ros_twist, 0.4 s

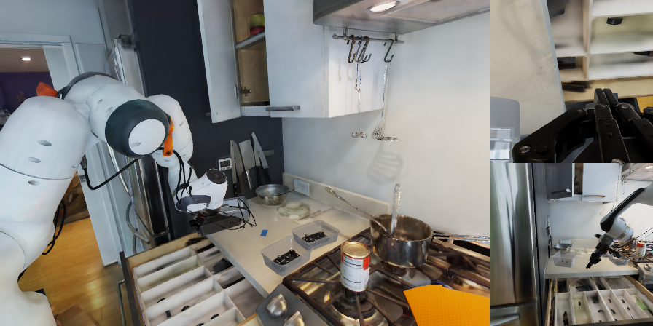R 580 154 73, 18 54 -82, -92 39 6, 4. Camera 6 -579 580, 75 62 -25, 62 -78 -9

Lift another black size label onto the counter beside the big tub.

twist: {linear: {x: 0.129, y: -0.070, z: -0.068}, angular: {x: 0.22, y: -0.15, z: 0.07}}
gripper: {position: 0.000}
